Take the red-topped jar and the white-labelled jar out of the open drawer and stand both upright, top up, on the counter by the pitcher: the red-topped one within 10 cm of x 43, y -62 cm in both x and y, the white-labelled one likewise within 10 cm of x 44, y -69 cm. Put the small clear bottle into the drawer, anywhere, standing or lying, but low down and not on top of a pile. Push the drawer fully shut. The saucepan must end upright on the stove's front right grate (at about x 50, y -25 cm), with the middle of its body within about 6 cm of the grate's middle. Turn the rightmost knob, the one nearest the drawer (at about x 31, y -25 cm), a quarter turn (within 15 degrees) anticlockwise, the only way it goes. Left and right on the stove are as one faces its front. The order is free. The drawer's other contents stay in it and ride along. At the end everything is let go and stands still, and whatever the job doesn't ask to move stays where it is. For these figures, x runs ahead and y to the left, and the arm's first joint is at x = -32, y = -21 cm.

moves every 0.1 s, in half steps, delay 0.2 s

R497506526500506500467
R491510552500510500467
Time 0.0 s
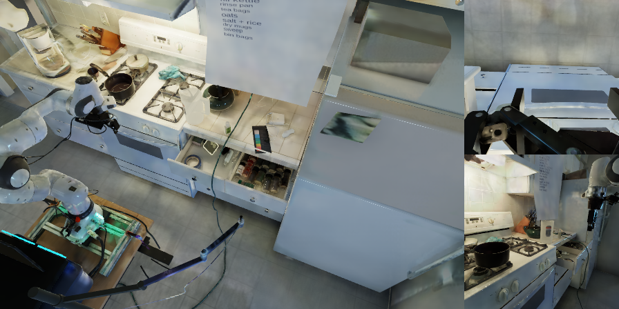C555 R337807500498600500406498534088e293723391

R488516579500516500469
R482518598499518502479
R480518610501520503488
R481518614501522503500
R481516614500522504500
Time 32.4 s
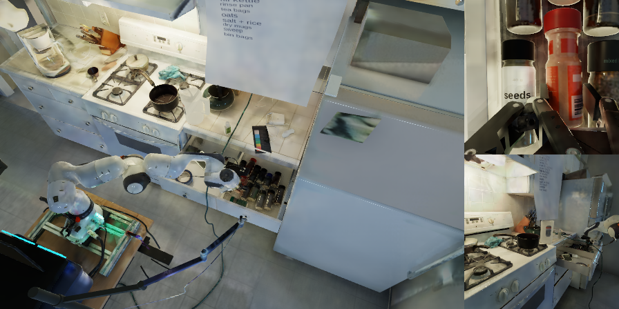C555 R510901466520593530591493459042e384804435

hold
R502500501499500497460
R502500501499500497460
R499500502501500498461
R499500502500500500464
R498500499500500500464
R500500500500500500464
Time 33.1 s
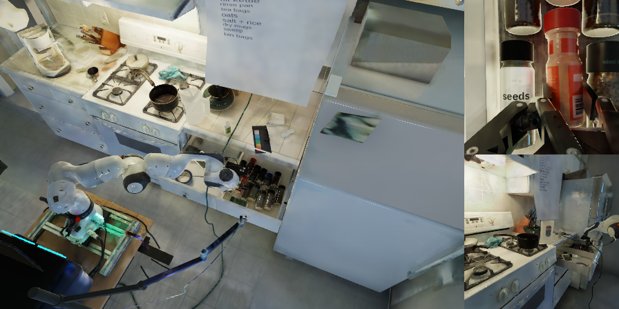C555 R511901466521593529591492459036e383804435

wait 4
R498472499
R494446498
R494418498
R491396496
R485386499504500500490
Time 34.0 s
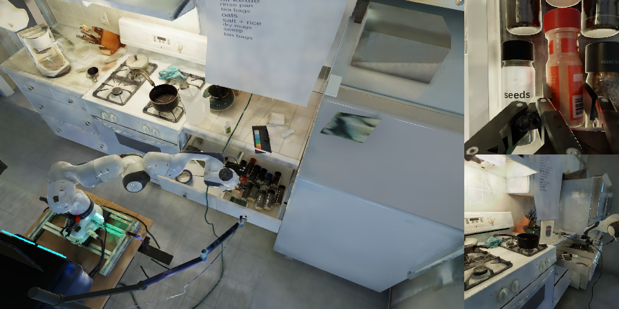C555 R510897466522593529591491460036e383799436

R478386500506500500490
R471378510516500497490
R463370518523500496490
R458360527528500493490
R455354530529500490490
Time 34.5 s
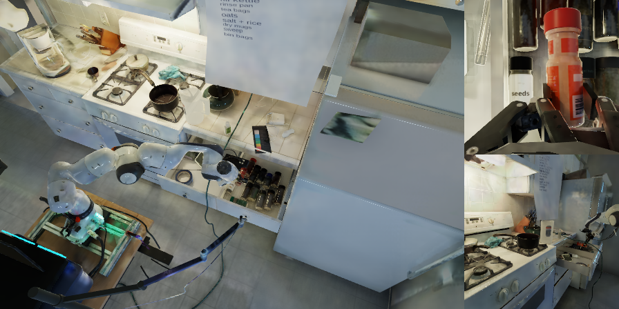C555 R510878468524591533591491460036e381783437

R450360537532500489490
R447370540534500489490
R441394544534500489490
R438414545532502489490
R437438549532502489490
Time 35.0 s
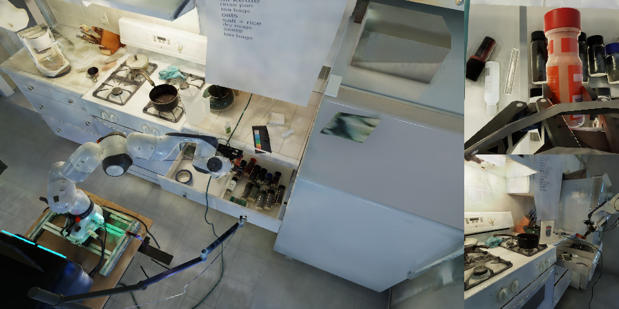C555 R503852477529581551591493459036e373760435

R435454553529502490490
R435466555529502490490
R437470553528502489490
R442472553528502487490
R444472552528504487490
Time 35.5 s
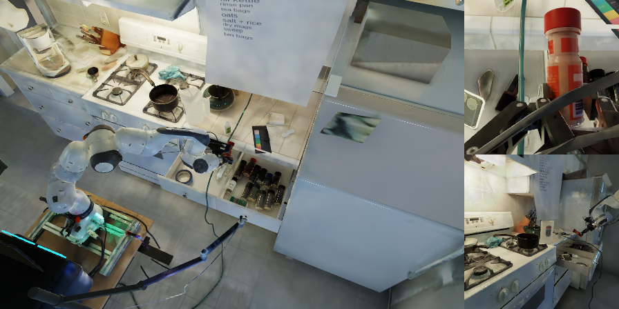C555 R491846489533569564591494459036e366749432

R449472551528504487490
R451470552530504488490
R454470553531504486490
R460472555533504487490
R465474559535502485490
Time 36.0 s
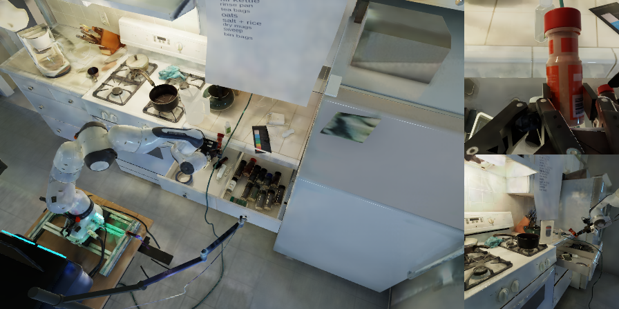C555 R478844502537555575591495459036e361744431

R469474565540502485490
R479474567543502482490
R485478569546502481490
R494484573548502480490
R504492574550504480490
